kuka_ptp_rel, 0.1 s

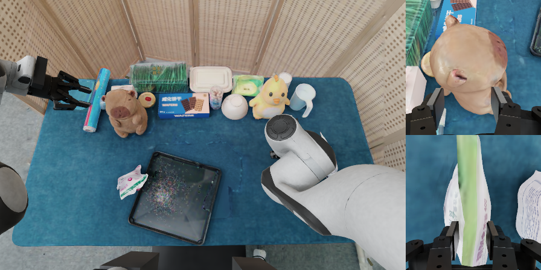R joints 7 8 -12 -144 -48 148 -16, 465 -340 100, 5 -43 -90, 12 -89 43, 27. L joints 12 31 20 -95 -52 98 86, 613 394 204, 11 -70 -71, -99 -16 0, 45. Camera 242 -30 869, 35 2 -94, 4 -100 0

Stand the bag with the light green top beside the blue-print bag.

R: PTP_REL {A1 0.00, A2 0.01, A3 -0.01, A4 -0.05, A5 -0.13, A6 0.07, A7 0.13}
R: GRIP(30.4)
L: GRIP(45.0)
